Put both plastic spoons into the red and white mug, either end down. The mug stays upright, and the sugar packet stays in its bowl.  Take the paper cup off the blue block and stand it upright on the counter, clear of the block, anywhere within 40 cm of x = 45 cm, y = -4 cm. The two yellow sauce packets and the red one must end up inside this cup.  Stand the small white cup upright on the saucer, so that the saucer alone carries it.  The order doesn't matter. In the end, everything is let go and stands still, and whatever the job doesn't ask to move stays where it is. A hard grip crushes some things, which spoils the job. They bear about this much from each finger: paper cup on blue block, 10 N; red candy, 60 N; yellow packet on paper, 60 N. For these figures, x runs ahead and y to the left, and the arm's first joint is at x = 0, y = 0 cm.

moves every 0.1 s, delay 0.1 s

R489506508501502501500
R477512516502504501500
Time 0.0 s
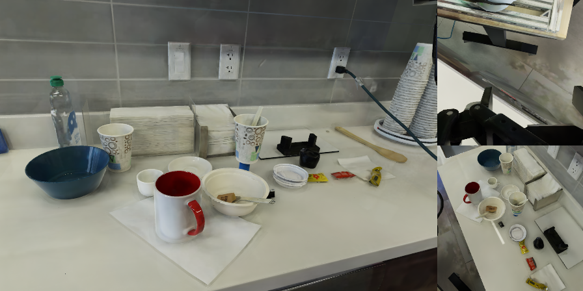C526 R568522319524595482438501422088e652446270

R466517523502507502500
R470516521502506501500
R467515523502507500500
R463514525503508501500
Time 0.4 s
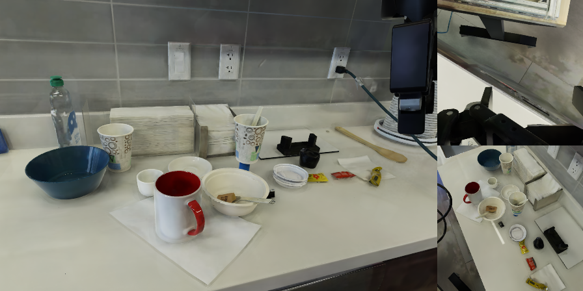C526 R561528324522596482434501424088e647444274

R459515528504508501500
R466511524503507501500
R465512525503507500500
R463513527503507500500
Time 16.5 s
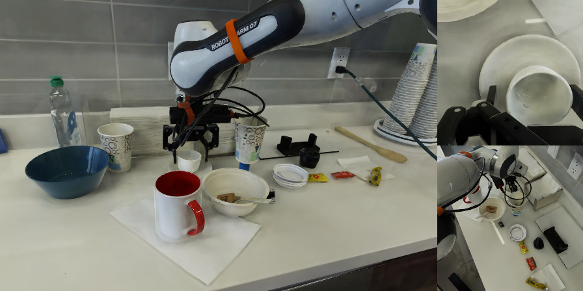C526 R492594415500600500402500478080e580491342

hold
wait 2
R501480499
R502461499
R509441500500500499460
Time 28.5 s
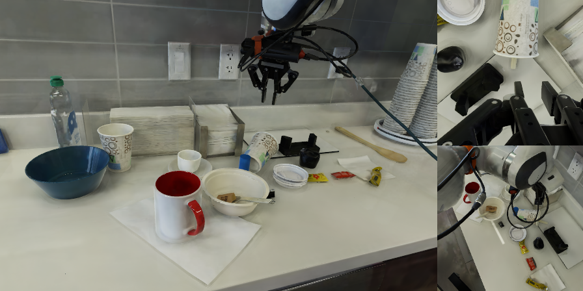C526 R545556442505599516409497542028e604461333

R502535528481507506500
R501538526486505504500
R499541524491503503500
R497539519494501502500
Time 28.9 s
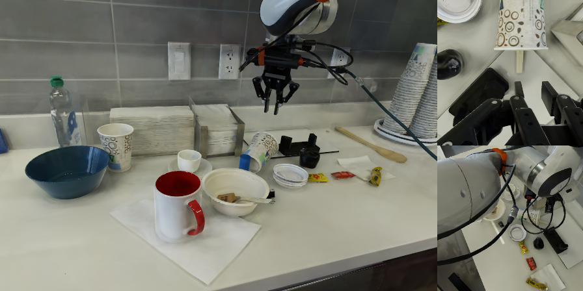C526 R549567450501600502412500548028e602472344

R496539514496500502500
R495535512497500502500
R495531511497500502500
R495527511498500503500
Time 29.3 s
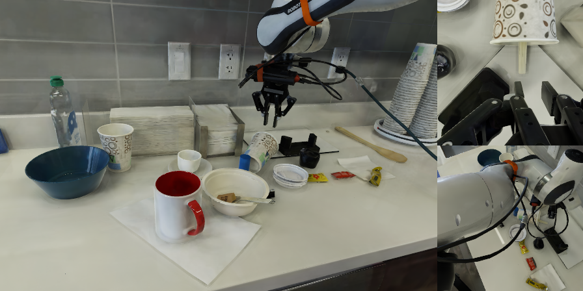C526 R551578454502600499412502548028e601480350

R494519509498501503500
R493516506499501503500
R492514504499501503500
R491513502499500503500
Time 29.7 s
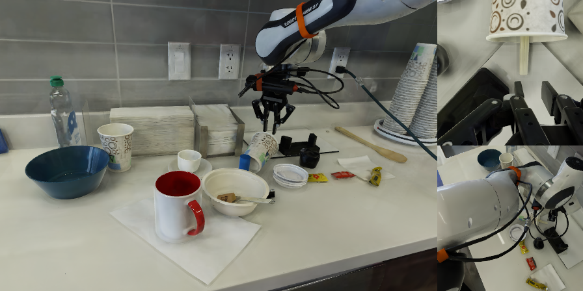C526 R551584456502600499412502548028e600484352

R492513501499501503500
R492513501498501503500
R493513500498501503500
R493512500498501503500
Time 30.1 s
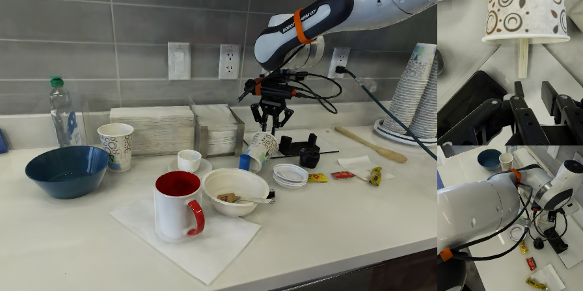C526 R551588456502600499412502548028e600485353

R493510501499501503500
R493507501499501503500
R494505501499501503500
R494503500499501503500
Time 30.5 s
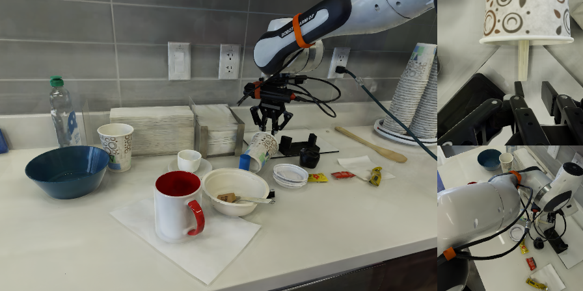C526 R551590456501600499412502548028e599486353

R494503500498501503500
R494503499498501502500
R494503499498501502500
R495503500
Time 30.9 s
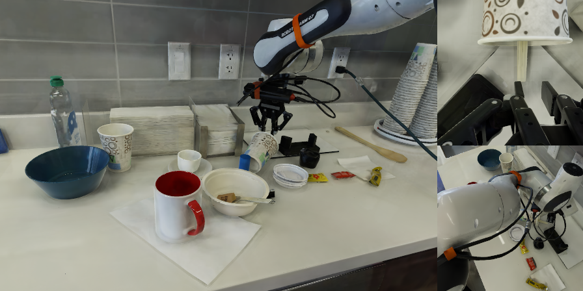C526 R550590456501600499412501548028e599486353

R497502500
hold
hold
hold
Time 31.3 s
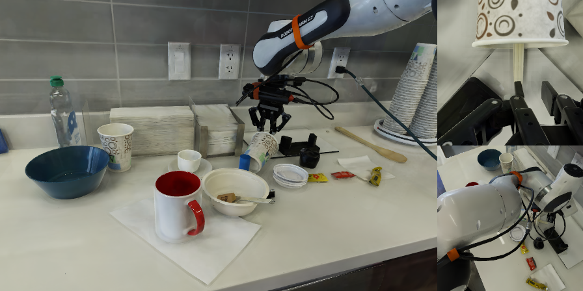C526 R549591456499600498413500548028e600487354

R500498498
R501498498
R501499498
hold
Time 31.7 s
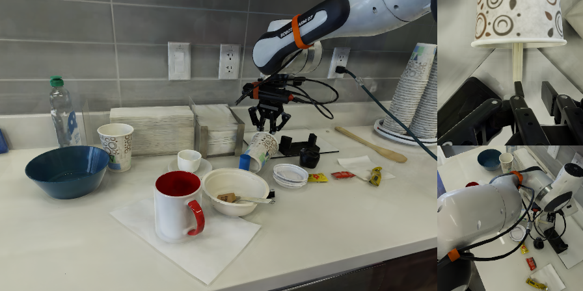C526 R549590456499600498413500548028e599488354

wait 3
R502502498
R503503496
R504505493500499501500
R505506491
R505507490
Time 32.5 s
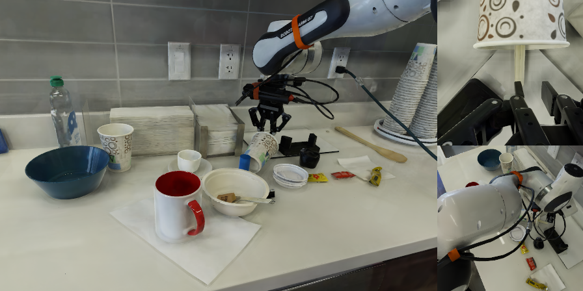C526 R549592455500600497412501548028e599488354

R505505491
R504502493
R503502494
R502502495
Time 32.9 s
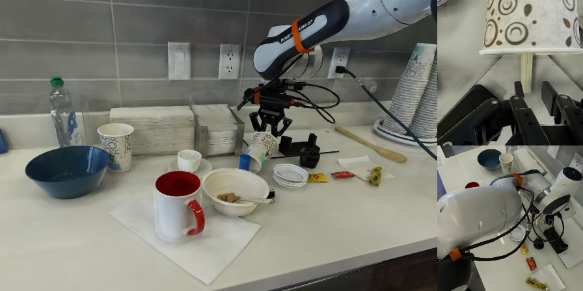C526 R550594454500600496412502548028e600488354

R502502496
R501504496
R501505497
R501505498
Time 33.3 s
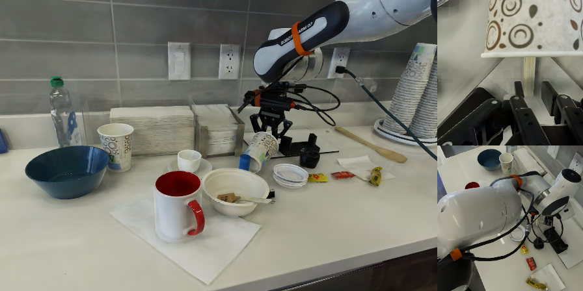C526 R551596453500600496412502548028e600488354

R500504498
R500502499
R500502499
R500502499
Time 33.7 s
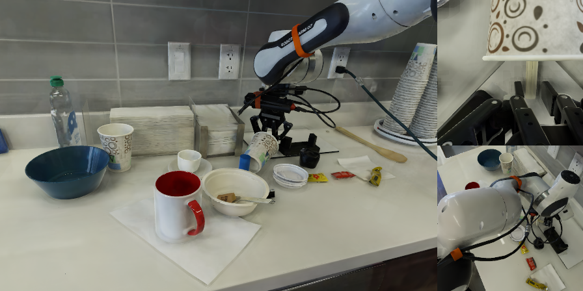C526 R551597453500600496412502548028e600488354

R500503499
R500504499
R499505500
R499506500
R499506500
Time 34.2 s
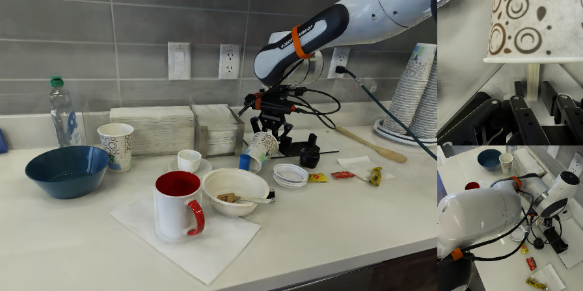C526 R551598452500600495412502548028e599488354

R499507501
R499507501
R499507501
R499507501
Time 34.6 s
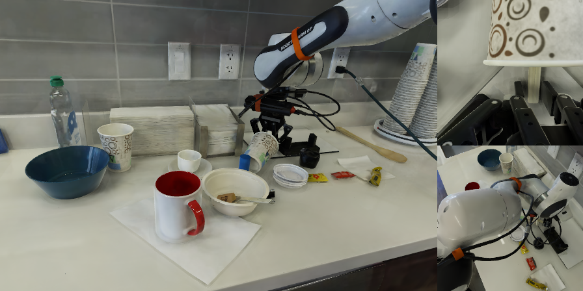C526 R551599452500600495412502548028e599488354

R499509501
R499510501
R499511501
R499513501
R499514501
R499516501
R500500500500500500500
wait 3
R500501500500500500495
R500501500500500500495
R500501500500500500490
R500501500500500500494
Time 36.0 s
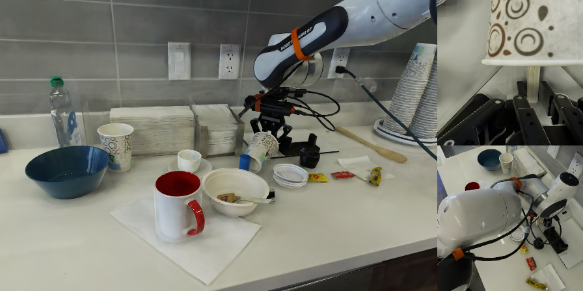C526 R551599452500600496412502548022e599488354

R500500500500500500489
R500500500500500500494
R500500500500500500490
R500500500500500500495
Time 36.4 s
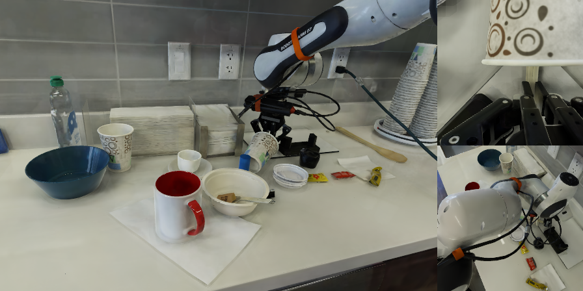C526 R551599452500600496412502548011e599488354

R500499500500500500489
R500499500500500500490
R500499500500500500490
hold
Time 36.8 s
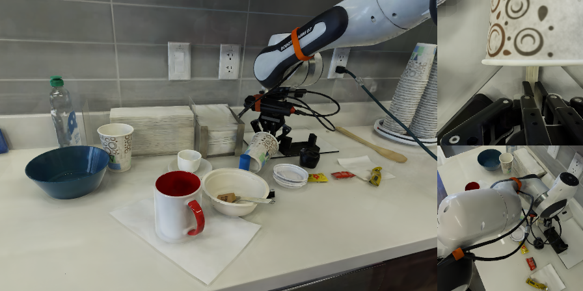C526 R551599452500600496412502548010e599488354

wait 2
R500495500501500500490
R500491500503500500490
R499486500504501499490
R499481499505501499490
R499476496506501499490
R501474494506501498490
R503473491506501497490
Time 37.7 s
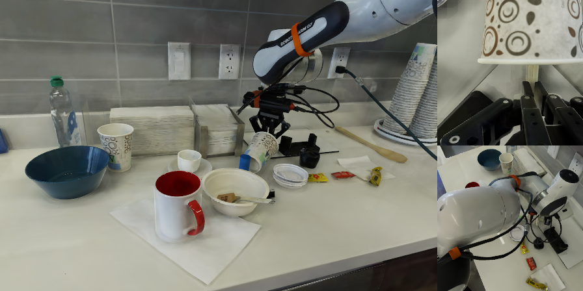C526 R549595453499600497412500547010e599486353

R505473490507501496490
R506474490507502496490
R506476491506502496490
R507479492505502497490
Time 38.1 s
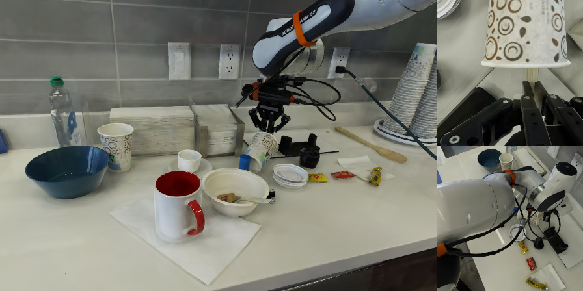C526 R548589451500600500412500547010e599482350

R508482494505501497490
R510484497504501498490
R511485500504502498490
R511485502504502498490
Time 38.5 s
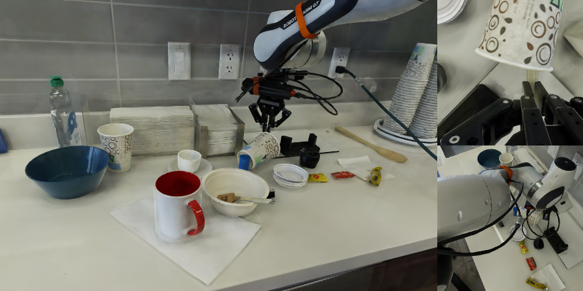C526 R548584450500600501412500547010e599479348

R512485503503501497490
R512485504503501497490
R512484505502501497490
R512482505
